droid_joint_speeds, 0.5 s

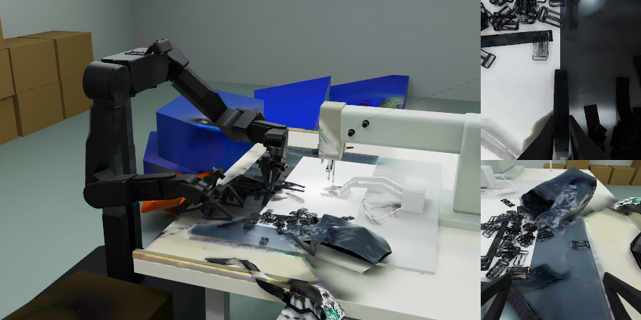R joints 3 5 -2 -105 -5 0 32, 449 -239 64, 93 -1 -36, 0 -100 1, 99. L joints 47 -10 -43 62 43 -59 -72, 485 3 49, 0 -43 -90, -100 -1 0, 15. Camera 985 -1670 787, -32 88 -34, 94 34 0

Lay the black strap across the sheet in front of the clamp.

[0.00, 0.00, 0.00, 0.00, 0.00, 0.00, 0.00, 0.01, 0.03, -0.41, 0.07, 0.16, -1.16, -0.12, 1.13, 0.90]
